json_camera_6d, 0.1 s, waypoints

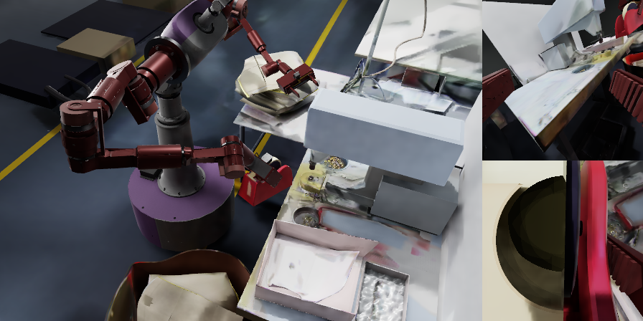R 87 51 1270, 39 33 86, 70 50 -51, 66. L 297 -323 1750, 34 56 -75, -86 52 0, 91. Base. Camera 1058, 0 -73 -69
{"right": {"position": [0.087, 0.051, 1.270], "rotation": [0.596, -0.802, 0.036, 0.702, 0.498, -0.509], "gripper": 0.066}, "left": {"position": [0.297, -0.323, 1.750], "rotation": [-0.391, -0.644, -0.658, -0.857, 0.516, 0.004], "gripper": 0.091}, "base": [0.000, 0.000, 0.000]}

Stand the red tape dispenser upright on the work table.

{"right": {"position": [0.091, 0.004, 1.342], "rotation": [0.339, -0.936, 0.097, 0.909, 0.299, -0.289], "gripper": 0.025}, "left": {"position": [0.301, -0.269, 1.659], "rotation": [-0.170, -0.772, -0.612, -0.980, 0.199, 0.021], "gripper": 0.092}, "base": [0.000, 0.000, 0.000]}
